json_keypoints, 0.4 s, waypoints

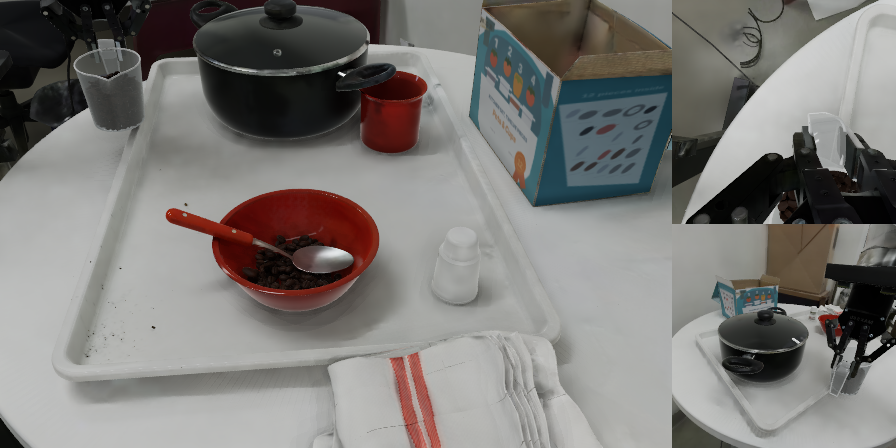R 373 146 108, -11 38 -92, 98 21 -4, 25. Camera 621 -675 442, 6 78 -62, 100 -7 0
{"arm": {"points": [386.5, 100.6, 218.2, 350.8, 141.4, 108.8, 394.8, 150.7, 107.2]}}

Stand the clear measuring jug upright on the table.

{"arm": {"points": [344.9, 130.2, 208.9, 323.7, 171.3, 97.7, 343.5, 176.1, 97.5]}}
